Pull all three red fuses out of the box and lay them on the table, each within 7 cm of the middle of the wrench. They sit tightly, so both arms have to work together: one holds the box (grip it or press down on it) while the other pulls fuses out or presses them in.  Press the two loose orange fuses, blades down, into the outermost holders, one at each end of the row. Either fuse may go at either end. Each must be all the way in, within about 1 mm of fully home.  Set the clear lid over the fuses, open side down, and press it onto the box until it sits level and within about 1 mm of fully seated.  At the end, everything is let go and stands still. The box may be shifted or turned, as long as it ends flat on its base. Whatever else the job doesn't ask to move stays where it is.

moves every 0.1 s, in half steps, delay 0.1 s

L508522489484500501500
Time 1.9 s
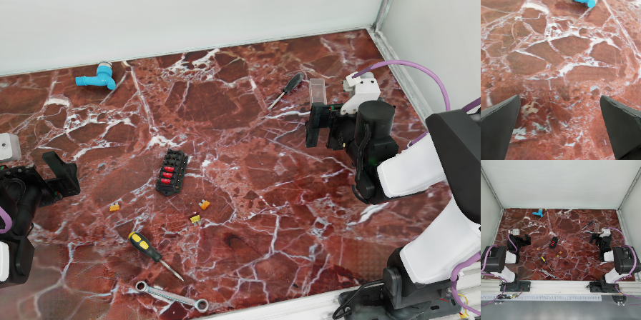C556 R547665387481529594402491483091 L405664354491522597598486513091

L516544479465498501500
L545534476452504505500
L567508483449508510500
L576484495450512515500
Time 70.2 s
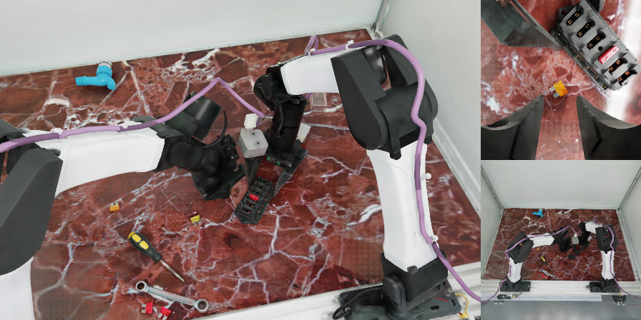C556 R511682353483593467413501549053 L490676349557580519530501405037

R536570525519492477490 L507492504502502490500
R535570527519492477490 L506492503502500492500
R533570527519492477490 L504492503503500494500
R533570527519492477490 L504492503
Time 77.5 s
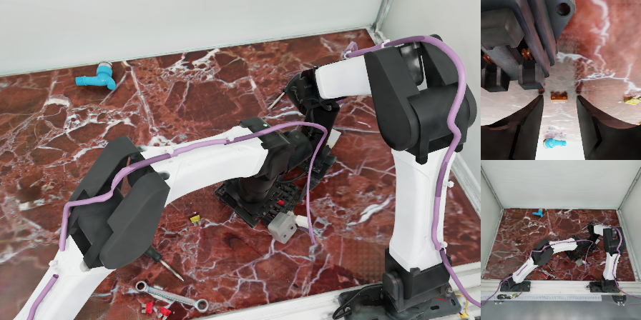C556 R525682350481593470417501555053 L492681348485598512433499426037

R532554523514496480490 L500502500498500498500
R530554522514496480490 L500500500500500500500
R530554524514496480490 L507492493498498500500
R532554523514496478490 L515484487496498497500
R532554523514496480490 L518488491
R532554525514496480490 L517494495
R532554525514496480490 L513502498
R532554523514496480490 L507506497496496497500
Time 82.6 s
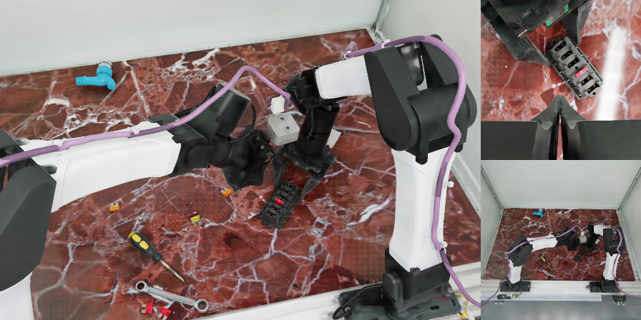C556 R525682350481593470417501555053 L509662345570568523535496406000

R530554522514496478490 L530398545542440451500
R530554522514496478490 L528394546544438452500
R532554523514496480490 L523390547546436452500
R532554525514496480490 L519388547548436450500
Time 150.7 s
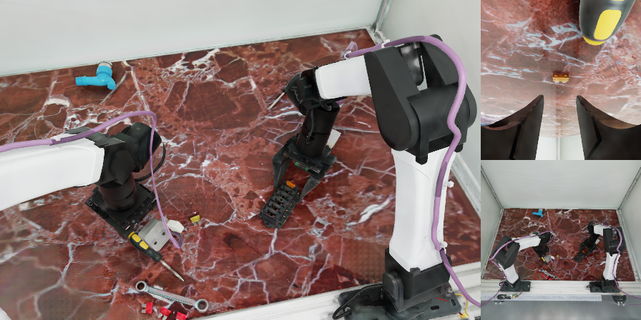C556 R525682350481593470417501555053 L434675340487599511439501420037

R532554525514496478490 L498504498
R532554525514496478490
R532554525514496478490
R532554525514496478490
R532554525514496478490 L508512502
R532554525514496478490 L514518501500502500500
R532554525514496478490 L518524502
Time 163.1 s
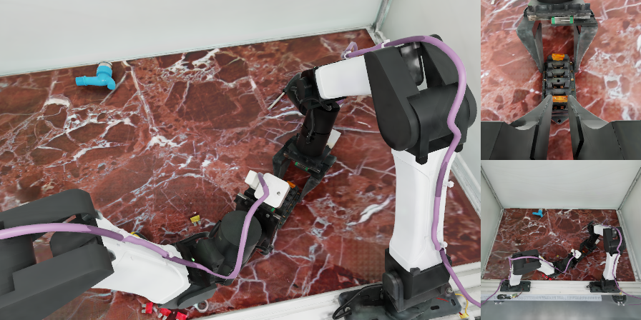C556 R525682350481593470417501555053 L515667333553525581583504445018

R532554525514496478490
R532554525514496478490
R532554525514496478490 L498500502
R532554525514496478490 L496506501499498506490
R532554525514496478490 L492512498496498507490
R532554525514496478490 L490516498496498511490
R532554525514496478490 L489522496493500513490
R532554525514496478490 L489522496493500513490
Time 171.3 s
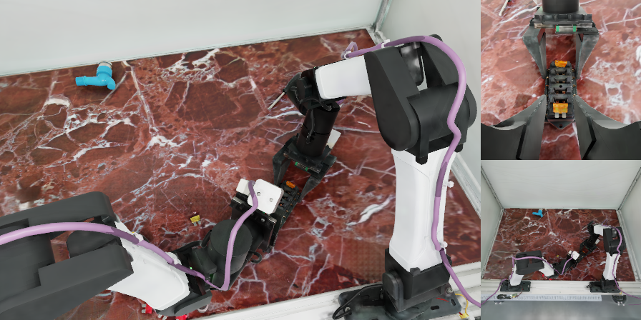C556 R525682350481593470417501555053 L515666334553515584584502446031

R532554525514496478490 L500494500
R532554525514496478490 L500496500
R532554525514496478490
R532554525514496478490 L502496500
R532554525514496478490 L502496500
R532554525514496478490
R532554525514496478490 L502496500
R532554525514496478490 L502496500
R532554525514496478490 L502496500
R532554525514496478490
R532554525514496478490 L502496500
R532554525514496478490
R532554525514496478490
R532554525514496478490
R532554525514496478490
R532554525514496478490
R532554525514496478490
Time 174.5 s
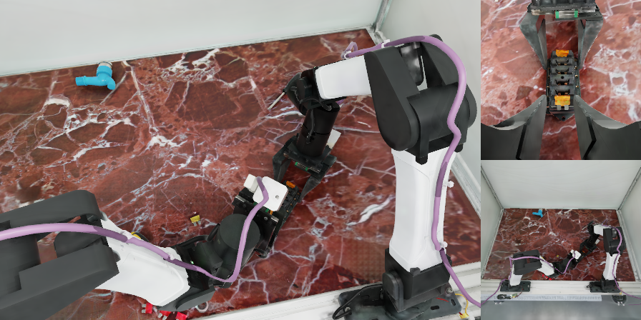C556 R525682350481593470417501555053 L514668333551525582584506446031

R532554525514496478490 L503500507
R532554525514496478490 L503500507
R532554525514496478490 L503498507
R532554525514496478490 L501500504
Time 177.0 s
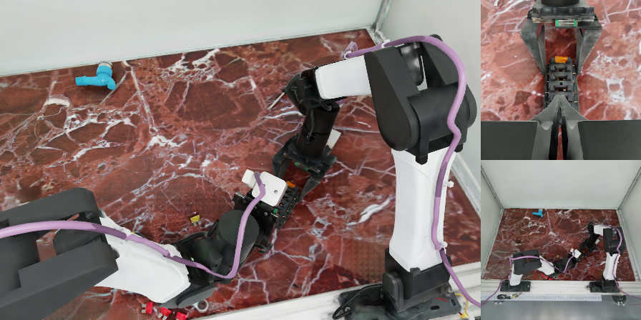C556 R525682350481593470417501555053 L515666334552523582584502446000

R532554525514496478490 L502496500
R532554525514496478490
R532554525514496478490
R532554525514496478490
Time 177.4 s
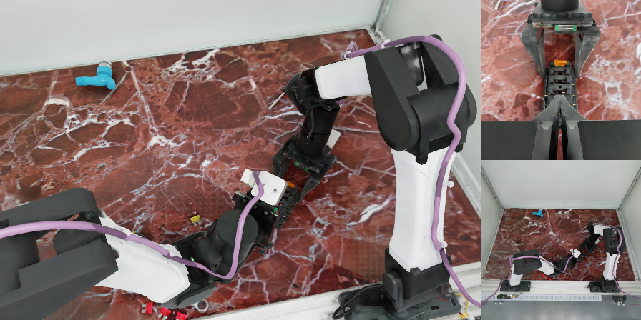C556 R525682350481593470417501555053 L515666335553521582584501446000

R532554525514496478490
R532554525514496478490 L488520489487500514528
R532554525514496478490 L475538481475500526528
R532554525514496478490 L472526476463500533524
R532554525514496478490 L474510479453500540500
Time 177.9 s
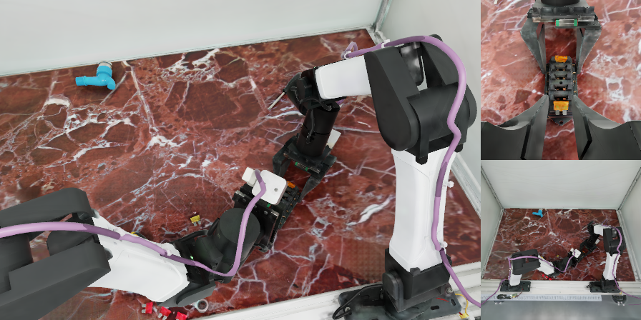C556 R525682350481593470417501555053 L514666333552529581584503445028

R532554525514496478490 L479502482447500543500
R532554525514496478490 L479510482442500546500
R532554525514496478490 L470542476435500550500
R532554525514496478490 L461568468432500556500
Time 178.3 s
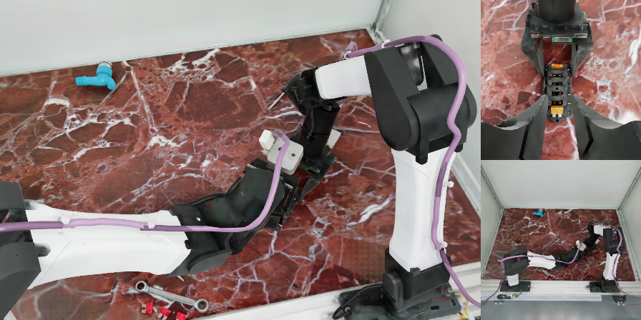C556 R525682350481593470417501555053 L518655336548547574584500445028

R532554525514496478490 L459580468430500556500
R532554525516496479490 L463592468430500557500
R532554525514496478490 L463594470439502549500
R532554525514496478490 L465586471453500540500
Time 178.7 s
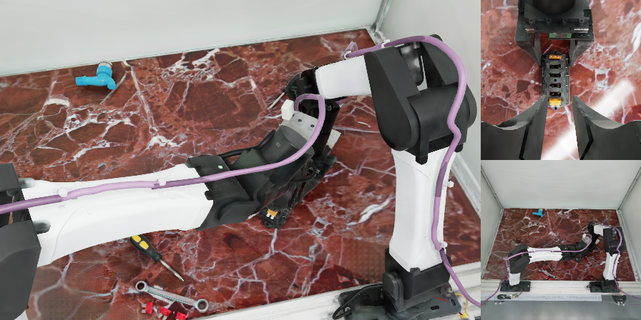C556 R525682350481593470417501555053 L519655337541568561584499445028

R532554525514496478490 L465576471466500530500
R532554525514496478490 L476562479475500524500
R532554525514496478490 L483550484482500519500
R532554525514496478490 L485546491487500514500
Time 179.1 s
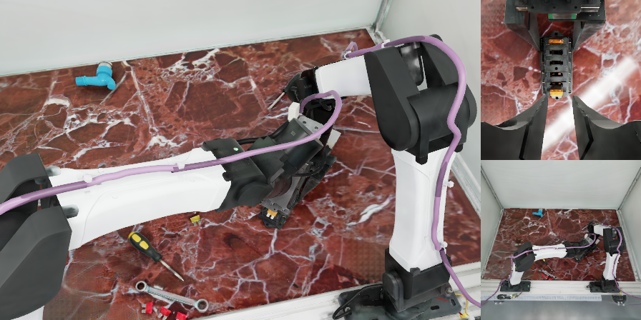C556 R525682350481593470417501555053 L517660336534579551583500445028

R532554525514496478490 L487546493491498513500
R532554525514496478490 L485546495492498511500
R532554525514496478490 L485546495492498511500
R532554525514496478490 L485542495494498511500
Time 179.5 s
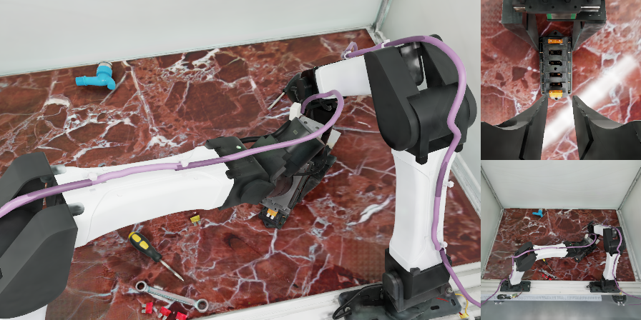C556 R525682350481593470417501555053 L517661336534579550583500445028

R532554525514496478490 L487542493494498511500
R532554525514496478490 L487542491494500511500
R532554525514496478490 L487542491494500511500
R532554525514496478490 L487538491494500511500
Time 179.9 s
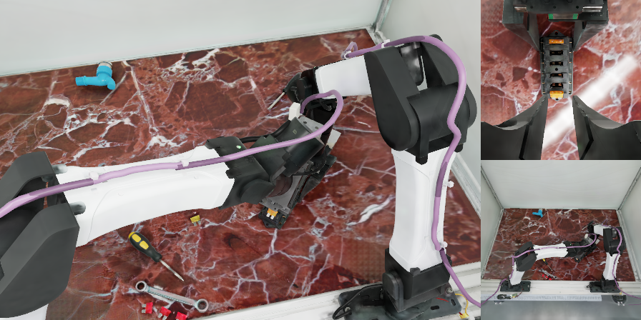C556 R525682350481593470417501555053 L517662336533580550584500445028

R532554525514496478490 L487528491494500509500
R532554525514496478490 L489516494497500506500
R532554525514496478490 L491508494
R532554525514496478490 L491506494
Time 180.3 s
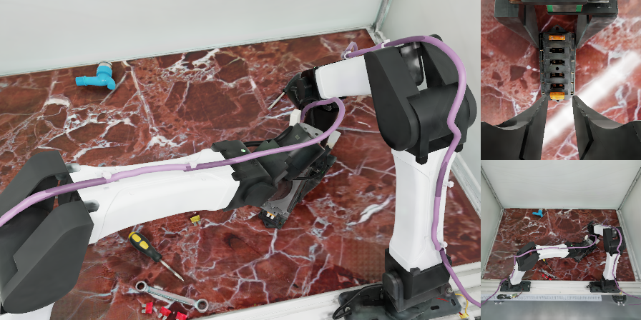C556 R525682350481593470417501555053 L517666335531582549583501445028

R532554525514496478490 L493504495
R532554525514496478490 L496500497
R532554525514496478490
R532554525514496478490 L500496500
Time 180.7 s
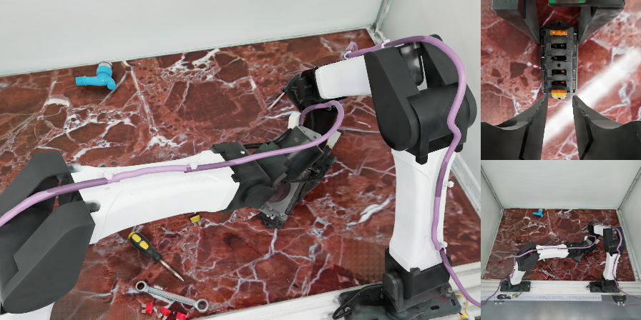C556 R525682350481593470417501555053 L516667335530582548583502445028

R532554525514496478490 L500496500
R532554525514496478490 L502496500
R532554525514496478490 L502496500
R532554525514496478490 L502496500
R532554525514496478490 L502496500
R532554525514496478490 L502496500
R532554525514496478490 L502496500
R532554525514496478490 L502496500
R532554525514496478490 L502496500
R532554525514496478490 L500496500
R532554525514496478490 L501504504500496498500
R532554525514496478490 L502510509500492498500
R532554525514496478490 L504516511500488498500
R532554525514496478490 L504516511502490498500
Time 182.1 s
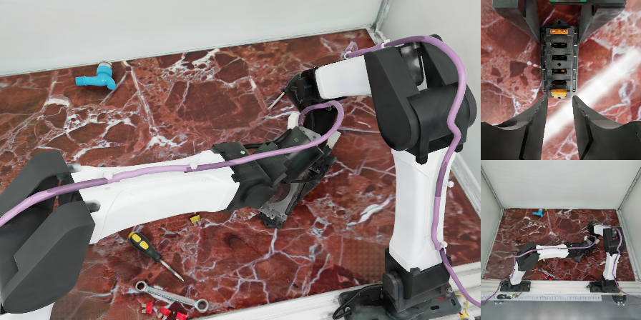C556 R525682350481593470417501555053 L516667335530583548584501446028

R532554525514496478490 L502522511502492498500
R532554525514496478490 L502528511
R532554525514496478490 L500532508
R532554525516496479490 L498532508501496504500
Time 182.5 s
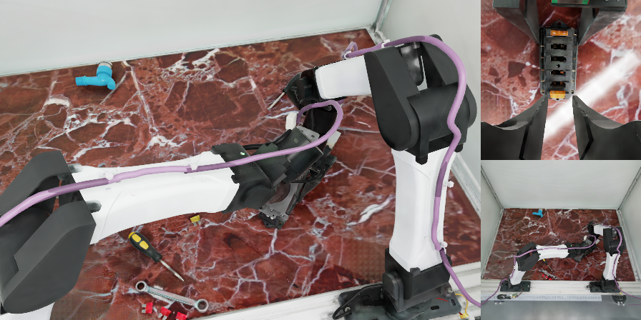C556 R525682350481593470417501555053 L516667335530582548585500448028

R532554525514496478490 L496532507
R532554525514496478490 L496528507
R532554525514496478490 L496522507
R532554525514496478490 L498520508
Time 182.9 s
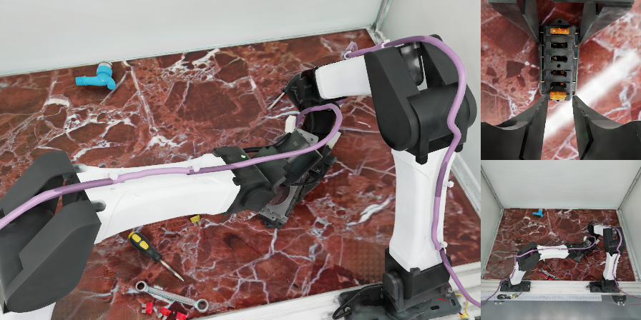C556 R525682350481593470417501555053 L516669335530583548585500448028

R532554525514496478490 L498520508
R532554525514496478490 L498520508
R532554525514496478490 L498520508
R532554525514496478490 L497518506
R532554525514496478490 L497512504
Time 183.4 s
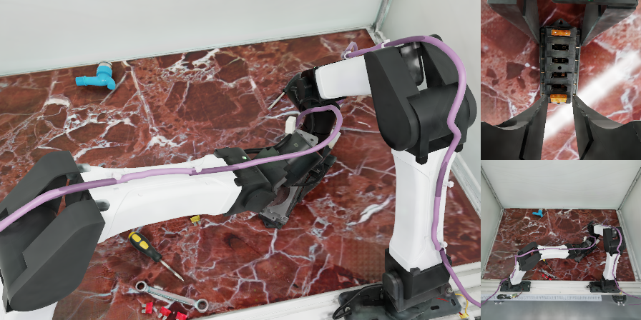C556 R525682350481593470417501555053 L516671335528583549586501448028

R532554525514496478490 L499504504
R532554525514496478490
R532554525514496478490
R532554525514496478490
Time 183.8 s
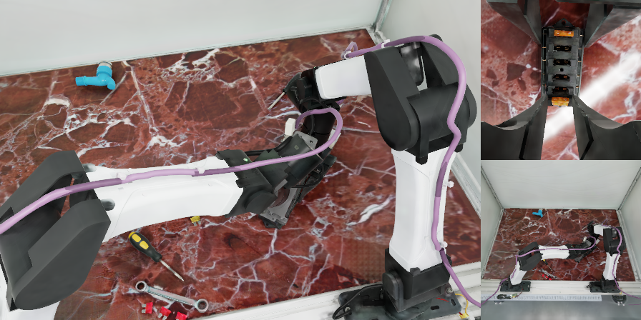C556 R525682350481593470417501555053 L516672336528582550586502449028

R532554525514496478490 L500502500
R532554525514496478490 L500506500
R532554525514496478490 L500506500
R532554525514496478490 L500508498
R532554525514496478490 L498508498
R532554525516496479490 L498508498
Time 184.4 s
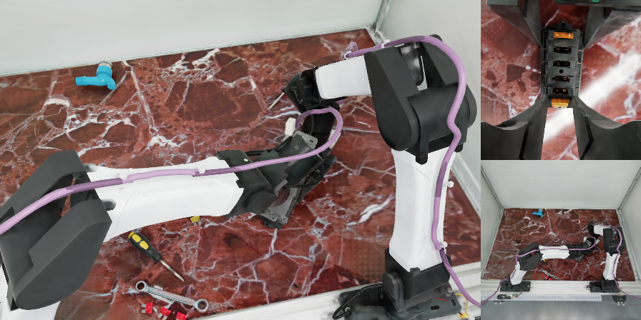C556 R525682350481593470417501555053 L516672336528582550586501449028

R532554525514496478490 L496508497
R532554525514496478490 L496508497
R532554525514496478490 L497508495
R532554525514496478490 L495506495
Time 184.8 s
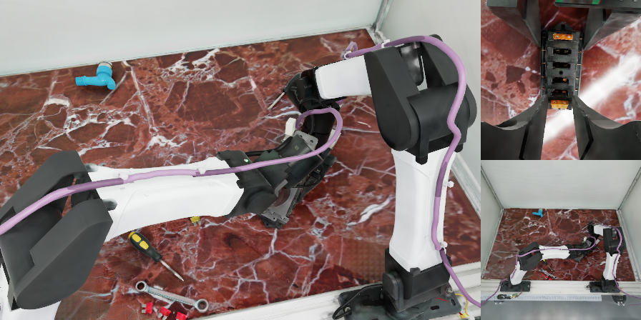C556 R525682350481593470417501555053 L516672336528582550586501449028

R532554525514496478490 L495506495
R532554525514496478490 L495506495
R532554525514496478490 L498502498
R532554525514496478490 L500498500500500500500
R532554525514496478490 L495490493498492502500
R532554525514496478490 L491484486495486503500
R532554525514496478490 L494490487498488502500
R532554525514496478490 L496494489498490502500
R532554525514496478490 L496496491
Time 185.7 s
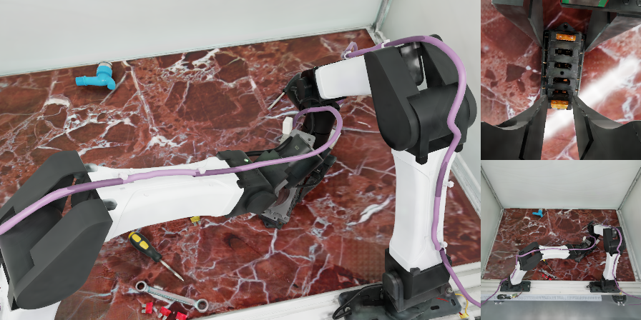C556 R525682350481593470417501555053 L516672336527581551588500453028

R532554525514496478490 L496500489
R532554525514496478490 L494504489
R532554525514496478490 L494504489
R532554525514496478490 L494504489497500506500
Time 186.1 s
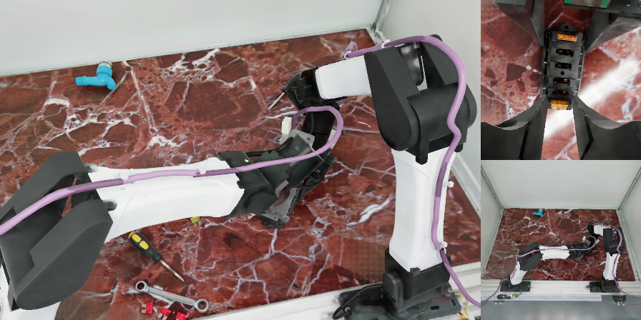C556 R525682350481593470417501555053 L516672336527581552589500455028

R532554525514496478490 L494502489
R532554525514496478490 L494504489497500506500
R532554525514496478490 L494504489497502506500
R532554525516496479490 L494504489497502506500
R532554525514496478490 L494504489497502506500
R532554525514496478490 L494504489497502506500
R532554525514496478490 L494502489
R532554525514496478490 L494502489
R532554525514496478490 L496502491
R532554525514496478490 L498502491
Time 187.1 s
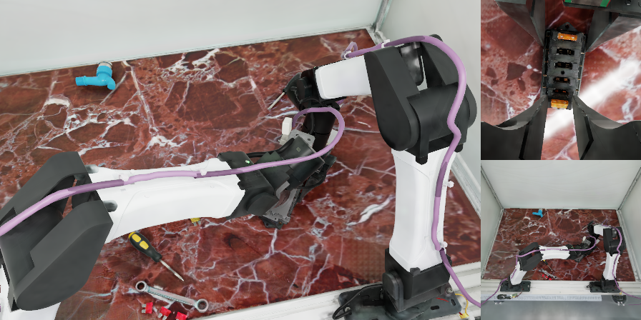C556 R525682350481593470417501555053 L516672336526581552589501455028

R532554525514496478490 L497502495
R532554525514496478490
R532554525514496478490
R532554525514496478490 L498502498498500500472
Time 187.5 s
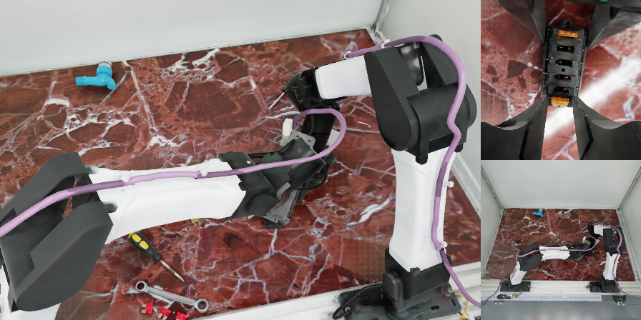C556 R525682350481593470417501555053 L516672336525582552589502455028

R532554525514496478490 L498502498498500500472
R532554525514496478490 L498502500500500500482
R532554525514496478490 L500502498498500500483
R532554525514496478490 L500502500498500500483
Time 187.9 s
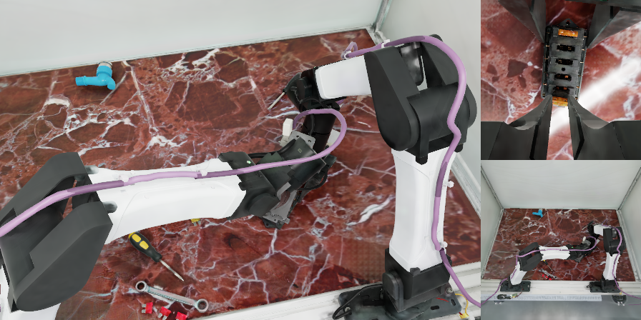C556 R525682350481593470417501555053 L516672335525582552589502454018

R532554525514496478490 L500502500500500500483
R532554525514496478490 L498476500
R532554525514496478490 L494452499500500502490
R532554525514496478490 L502414509514502493490
R532554525514496478490 L513378519530502483490
R532554525514496478490 L525362529549502467490
R532554525514496478490 L535350538564502455490
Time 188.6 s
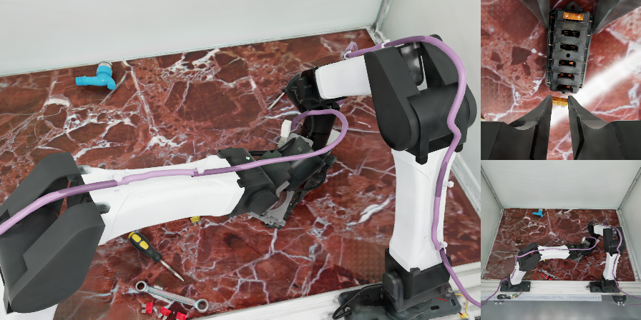C556 R525682350481593470417501555053 L513669333522584549588504453018

R532554525514496478490 L533364537571502451490
R532554525514496478490 L533376541576502448490
R532554525514496478490 L529382540578502446490
R532554525514496478490 L529376540581500442490
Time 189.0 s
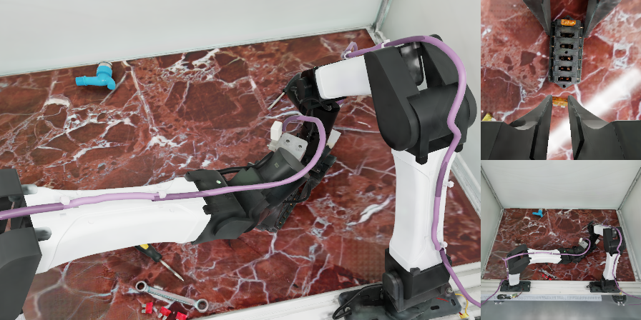C556 R525682350481593470417501555053 L510663330534569564586504449018

R532554525514496478490 L533360541582500437490
R532554525514496478490 L538360544568498442490
R532554525514496478490 L538364544555494450490
R532554525514496478490 L533360539557494448490
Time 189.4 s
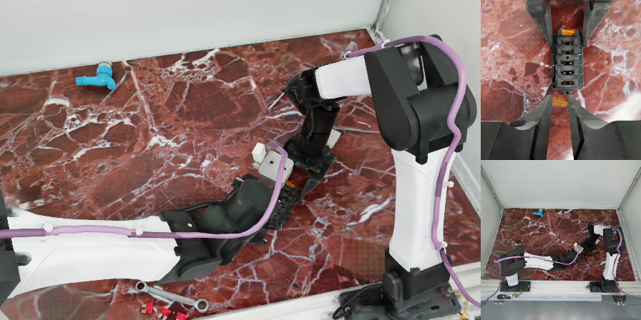C556 R525682350481593470417501555053 L510662330544551574584505446018

R532554525514496478490 L517366528562496445490
R532554525514496478490 L501374515568498444490
R532554525514496478490 L507388516568498444490
R532554525516496479490 L518392522565496441490
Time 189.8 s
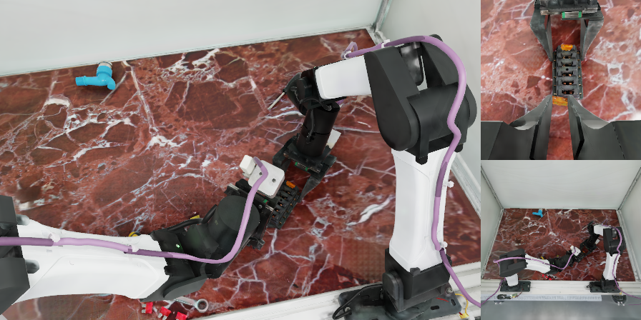C556 R525682350481593470417501555053 L509660330552531580583506444018

R532554525514496478490 L524402523557496446490
R532554525514496478490 L518420522541494457490
R532554525516496479490 L515418519531492465490
R532554525514496478490 L515414519525492468490
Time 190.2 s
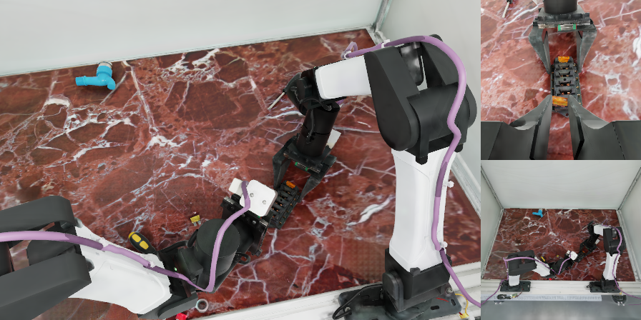C556 R525682350481593470417501555053 L511661331556516582582506443018

R532554525514496478490 L513426517520492473490
R532554525514496478490 L511440516516492479490
R532554525516496479490 L511446516514492480490
R532554525514496478490 L513446517514492480490
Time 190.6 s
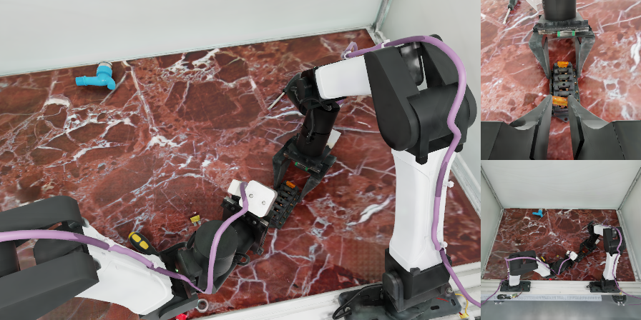C556 R525682350481593470417501555053 L511661331556514582582506443018

R532554525514496478490 L513442517514492478490
R532554525514496478490 L513436517514492478490
R532554525514496478490 L515430517515492476490
R532554525514496478490 L515428517515492476490
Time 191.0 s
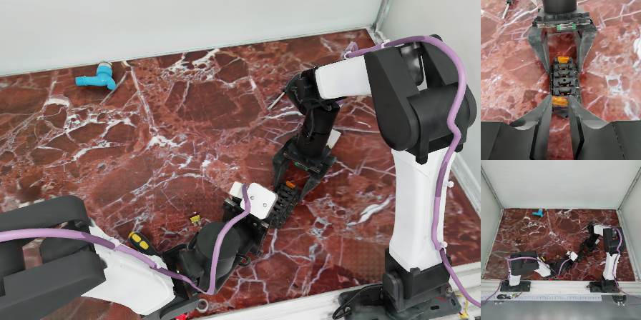C556 R525682350481593470417501555053 L511663331555516582582507443018

R532554525516496479490 L515428517515492474490
R532554525516496479490 L515428517515492474490
R532554525514496478490 L513432515515494476490
R532554525514496478490 L510440512514496480490
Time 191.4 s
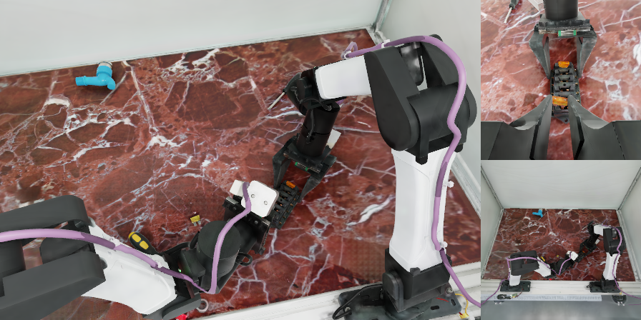C556 R525682350481593470417501555053 L512660332554512583583505445018

R532554525514496478490 L507454507511498484490
R532554525514496478490 L505466505509498487490
R532554525514496478490 L504474503506500491490
R532554525516496479490 L504484501
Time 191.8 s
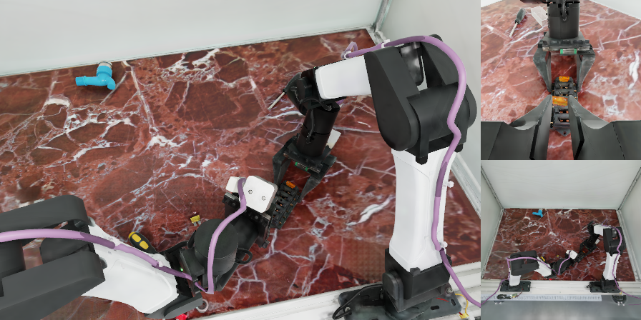C556 R525682350481593470417501555053 L513655334553505585585502447018

R532554525514496478490 L502494498
R532554525514496478490
R532554525514496478490
R532554525514496478490
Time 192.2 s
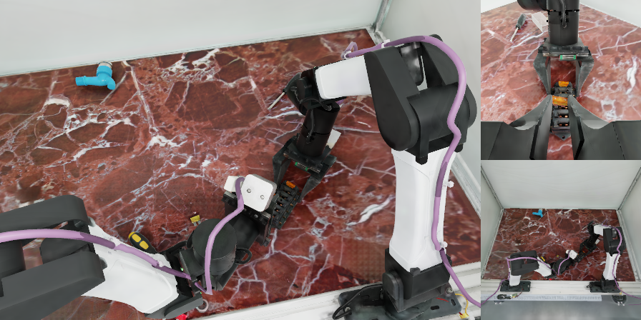C556 R525682350481593470417501555053 L513654334553504585585502447018

R532554525516496479490
R532554525514496478490 L500516500491494492490
R532554525514496478490 L500530502483486480490
R532554525514496478490 L504544503482484478490
R532554525514496478490 L506556501481484480490
R532554525516496479490 L502558500484488489490
R532554525516496479490 L500550500487492491490
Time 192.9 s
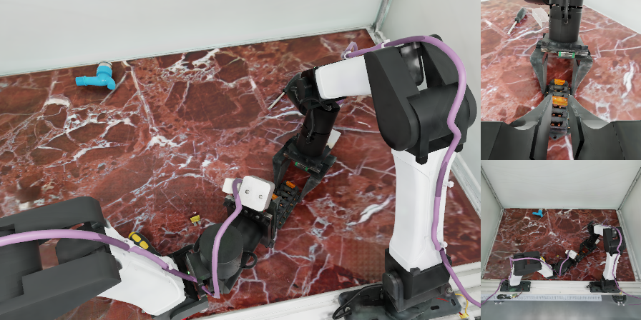C556 R525682350481593470417501555053 L515659333549505587587492452018

R532554525514496478490 L500538502493496495490
R532554525514496478490 L500532502494498497490
R532554525514496478490 L498538502
R532554525514496478490 L498536500
